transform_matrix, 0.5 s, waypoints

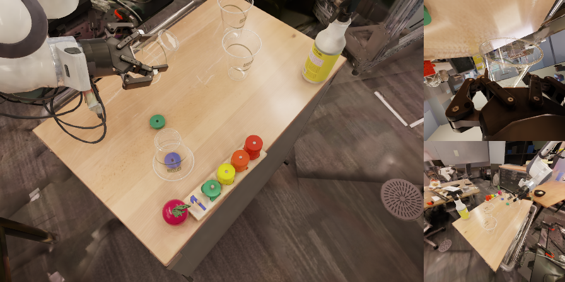R 506 2 125, 33 89 -32, -85 43 31, 72. Camera 897 -267 601, -30 34 -89, 74 67 1
matrix: -0.417 -0.846 0.332 0.506 -0.171 0.431 0.886 0.002 -0.893 0.312 -0.325 0.125; gripper: 0.072

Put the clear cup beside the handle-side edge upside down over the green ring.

matrix: -0.224 -0.851 0.475 0.586 -0.287 0.524 0.802 -0.016 -0.931 0.043 -0.362 0.112
